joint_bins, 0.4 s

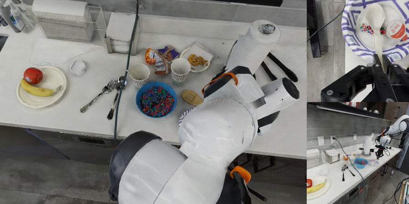R joints -17 28 -24 -108 32 117 37, 485 -313 68, 2 36 -93, 99 -11 -2, 10. Camera 162 -67 915, 45 1 -89, 2 -100 0

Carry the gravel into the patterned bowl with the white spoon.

126 130 129 131 130 125 127 0
